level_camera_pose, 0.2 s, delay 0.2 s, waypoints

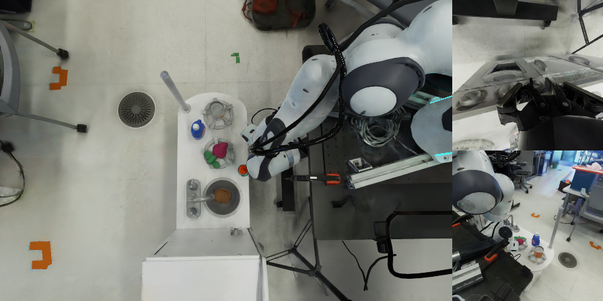R 108 1071 91, -14 95 -27, 1 -28 -96, 37. Camera 1035, 0 99 13, 100 0 0
R527768273486595473501472404037

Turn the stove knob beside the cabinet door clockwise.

R527771272486595473501473404036
